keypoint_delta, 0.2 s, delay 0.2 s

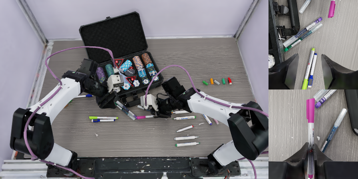R 67 886 379, -67 74 -1, -7 -6 100, 9. L -116 824 419, 71 70 4, 21 -16 -96, 41. Camera 951, -3 86 50, 100 3 0

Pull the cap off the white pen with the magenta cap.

R483482490490487575494475553 L515504507500496482505499496
